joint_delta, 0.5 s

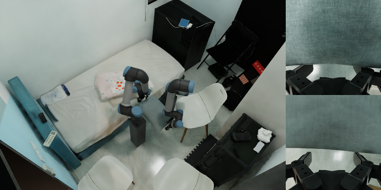R joints -52 -60 134 -145 -111 127, -248 -10 517, 46 -1 -89, 7 -100 5, 85. L joints -239 -57 134 -141 -117 126, 179 -4 505, -59 10 -80, 2 99 12, 85. Camera -857 917 2775, 42 -36 -83, -65 -76 1

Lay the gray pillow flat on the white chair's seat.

R684565340546472681500 L264582613294387217500
